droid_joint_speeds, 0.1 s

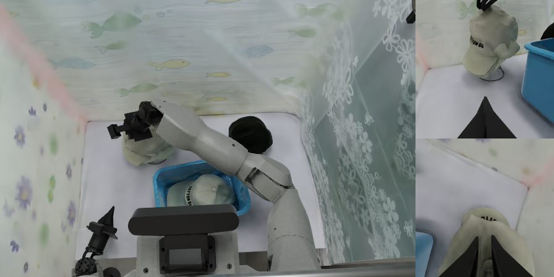R joints -46 -10 60 86 20 -34 74, 531 221 273, -4 51 -86, 92 36 18, 16. L joints -49 1 19 -116 12 -15 36, 290 299 155, 94 -33 -11, -33 -94 -1, 0. Camera 70 -33 1408, 36 -2 -93, -4 -100 0

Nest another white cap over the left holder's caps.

[-0.01, 0.00, 0.00, 0.00, 0.00, 0.03, -0.01, 1.00, 0.00, 0.00, 0.00, 0.00, 0.00, 0.00, 0.00, 1.00]
